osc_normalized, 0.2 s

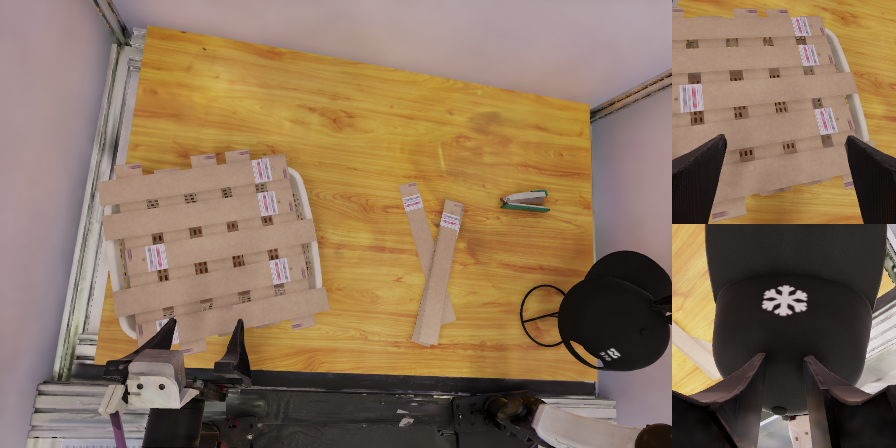R 229 -489 273, 16 -16 -97, -73 -68 -1, 27. L 238 272 280, 93 -11 -35, -3 -98 22, 85. Camera 302 198 827, 13 -19 -97, -2 -98 19

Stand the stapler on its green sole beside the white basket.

[0.000, -0.002, 0.047, -0.041, -0.047, 0.007, 0.34, 0.000, 0.000, 0.000, 0.000, 0.000, 0.000, -1.00]
